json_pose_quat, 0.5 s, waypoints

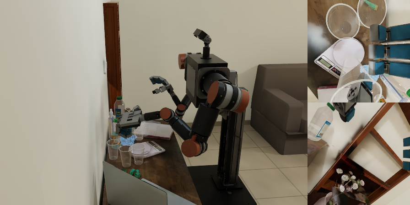R 283 -480 223, 92 0 -40, -1 100 -3, 141, tips -102 -34 150, -164 -201 127, -135 -219 125, -105 -237 123. L 485 165 173, -26 -29 -92, 92 20 -33, 2, tips -99 76 128, -80 84 109, -54 97 105, -27 110 94. Camera 523 1775 936, -10 -93 -34, -99 11 0
{"right": {"position": [0.283, -0.480, 0.223], "rotation": [0.549, -0.012, 0.835, -0.007], "gripper": 0.141, "thumb": [-0.102, -0.034, 0.150], "index": [-0.164, -0.201, 0.127], "middle": [-0.135, -0.219, 0.125], "ring": [-0.105, -0.237, 0.123]}, "left": {"position": [0.485, 0.165, 0.173], "rotation": [0.017, -0.601, -0.774, 0.198], "gripper": 0.002, "thumb": [-0.099, 0.076, 0.128], "index": [-0.080, 0.084, 0.109], "middle": [-0.054, 0.097, 0.105], "ring": [-0.027, 0.110, 0.094]}}

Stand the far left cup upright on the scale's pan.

{"right": {"gripper": 0.142}, "left": {"position": [0.475, 0.157, 0.134], "rotation": [0.023, -0.616, -0.766, 0.185], "thumb": [-0.099, 0.076, 0.129], "index": [-0.080, 0.084, 0.110], "middle": [-0.053, 0.097, 0.105], "ring": [-0.027, 0.109, 0.094]}}
